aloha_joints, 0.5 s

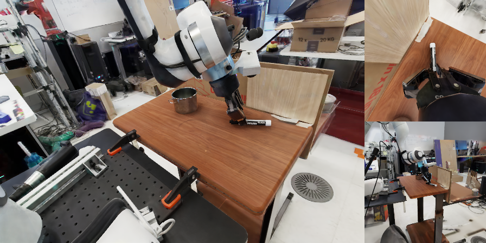R joints 0 36 -10 -120 -53 166 -80, 608 -94 21, 24 -31 -92, -83 -56 -3, 16. Camera 162 -357 361, 52 66 -54, 72 -68 -13
[0.005, 0.623, -0.167, -2.094, -0.923, 2.901, -1.391, 0.18]

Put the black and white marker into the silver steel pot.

[-0.357, 0.373, 0.321, -2.115, -0.235, 2.528, -1.872, 0.00]
